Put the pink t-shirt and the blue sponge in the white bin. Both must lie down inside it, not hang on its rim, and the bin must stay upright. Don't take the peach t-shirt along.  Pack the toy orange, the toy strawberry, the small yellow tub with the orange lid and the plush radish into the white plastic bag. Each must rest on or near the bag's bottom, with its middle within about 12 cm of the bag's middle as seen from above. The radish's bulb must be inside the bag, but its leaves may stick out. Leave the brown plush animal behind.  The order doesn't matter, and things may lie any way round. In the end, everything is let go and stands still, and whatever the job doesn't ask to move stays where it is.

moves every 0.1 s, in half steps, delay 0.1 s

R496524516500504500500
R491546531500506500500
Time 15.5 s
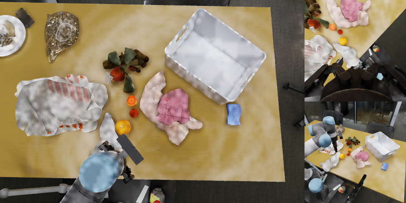C581 R478689230501600499564499423085

R486584555500512500500
R480616574500516500500
R475644591500520500500
R471662601499522502500
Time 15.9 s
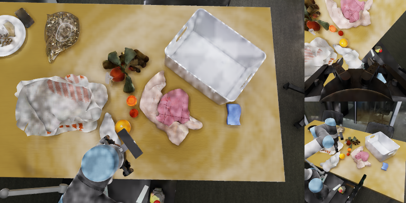C581 R477697236501600500560499420085

R469672606499524502500
R468676608501524503500
R469664600501522503500
R471650590499520502500
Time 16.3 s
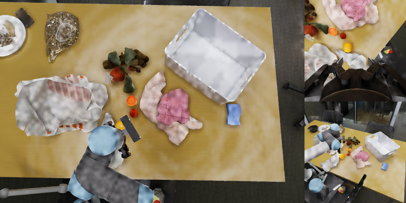C581 R474713247501600500553499415085

R476628574499518502500
R478608562499514502500
R484578543500510500500
R489552526500506500500
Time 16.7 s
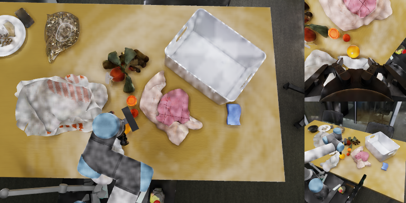C581 R471731259500600500546500411085

R492532514
R494518504
R496512500
R496508498
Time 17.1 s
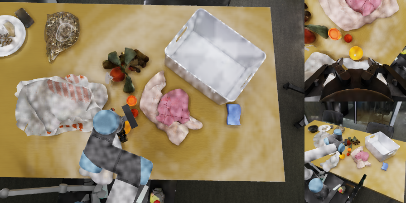C581 R470736262500600501544501410085

R497506497
R499504497
hold
hold
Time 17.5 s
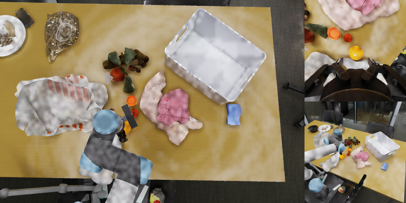C581 R470736261500600500544500410085

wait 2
R503526499
R503552497
R505568498
R505576498
R504574500
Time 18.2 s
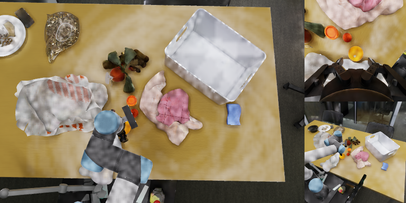C581 R470741261500600500544500410085

R504570500
R504562502
R502558501
R502552501
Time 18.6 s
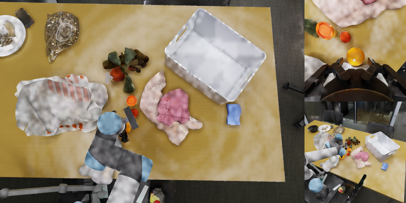C581 R470750261500600500544500410085

R502546501
R502534501
R502522501
R502512501
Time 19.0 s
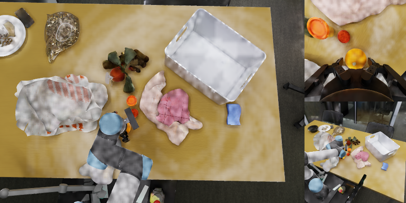C581 R470755261500600500544500410085

R502506501
hold
hold
hold
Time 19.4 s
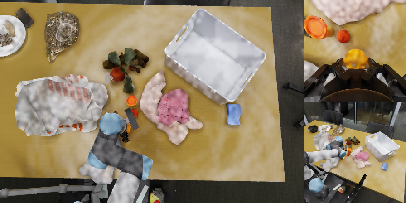C581 R470757261500600500544500410085

hold
hold
R502498501500500500460
R500500500500500500460
R500500500500500500460
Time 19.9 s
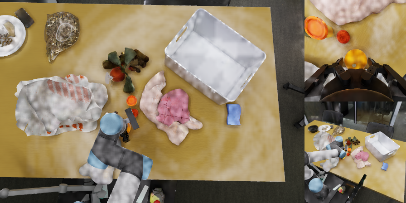C581 R470757261500600500544500410085

hold
R500500500500500500460
R500500500500500500460
R500500500500500500460
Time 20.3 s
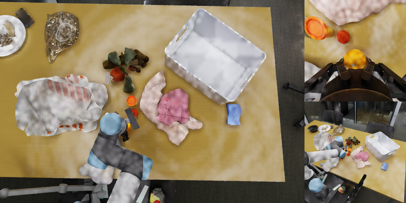C581 R470757261500600500544500410066

R500500500500500500460
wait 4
R500472500
R500446500
R500402500498492499490
R500364500497484497490
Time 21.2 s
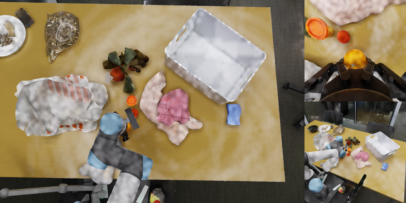C581 R470754261500600500544500410066

R471348497495462491490
R442342493493440486490
R394376488492422482490
R355414485491410479490
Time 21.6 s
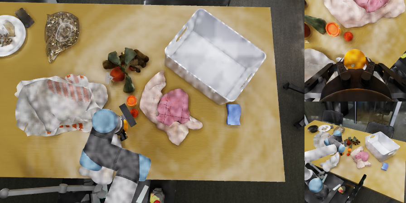C581 R468739261503600498555497417066

R325448483492404477490
R309470481490402476490
R300482490490400476490
R298490500490400476490
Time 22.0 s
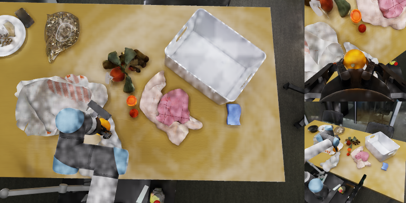C581 R449731259513599497582488444066

R318494541490400478490
R338496577490402478490
R369496601489412480490
R396498615491420481490
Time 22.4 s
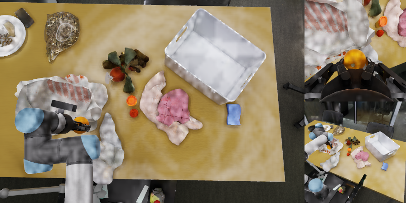C581 R427730263523597500596478481066

R418498609492432484490
R435500599495442487490
R456500570495460491490
R472498547498474495490
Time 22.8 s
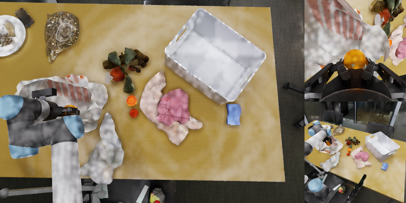C581 R418730274528596504595471508066

R483498525499486497490
R490498513501492498490
R493498506
R494498504
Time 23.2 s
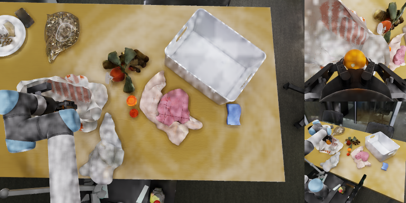C581 R415730280530595506593469519066

R497498503
hold
hold
hold
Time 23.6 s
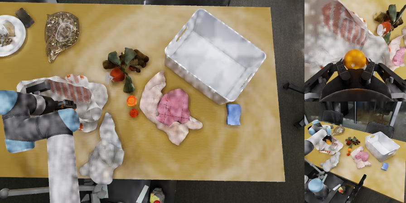C581 R414730280530595507593469520066

hold
R511526500
R522552500
R530574502
R534590501
R533588503
R530584502
